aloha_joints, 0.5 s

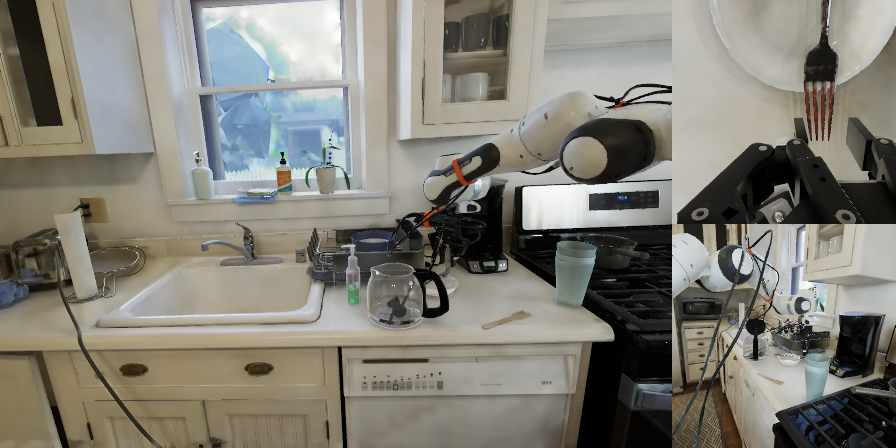R joints 1 52 -15 -67 10 119 66, 762 -130 70, 2 -5 -100, 98 21 1, 36. Camera 49 677 453, 85 -47 -23, -49 -87 -4
[0.013, 0.904, -0.263, -1.162, 0.170, 2.078, 1.147, 0.41]

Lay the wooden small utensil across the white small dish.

[0.088, 0.589, -0.290, -1.676, 0.161, 2.254, 1.221, 0.41]
